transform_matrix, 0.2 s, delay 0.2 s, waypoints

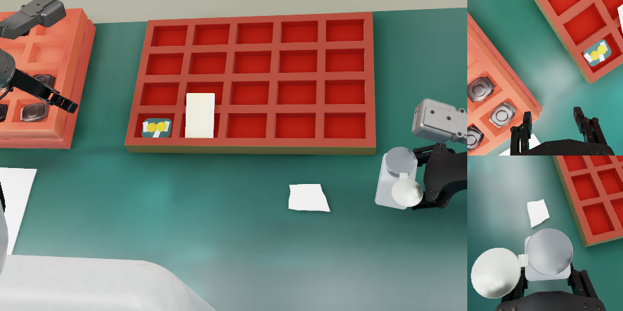R 329 -304 125, 13 70 -71, 98 -18 0, 46. L 458 267 142, 22 -13 -97, -49 -87 0, 59. Camera 19 -203 874, 41 19 -89, 9 -98 -16
right matrix: 0.125 0.984 0.127 0.329 0.695 -0.178 0.697 -0.304 0.708 0.001 -0.706 0.125; gripper: 0.046
left matrix: 0.843 -0.489 0.222 0.458 -0.472 -0.872 -0.128 0.267 0.256 0.003 -0.967 0.142; gripper: 0.059

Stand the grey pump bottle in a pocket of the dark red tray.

right matrix: 0.122 0.984 0.128 0.330 0.693 -0.176 0.699 -0.303 0.711 0.004 -0.703 0.129; gripper: 0.036
left matrix: 0.844 -0.487 0.226 0.459 -0.469 -0.873 -0.131 0.266 0.261 0.004 -0.965 0.143; gripper: 0.060
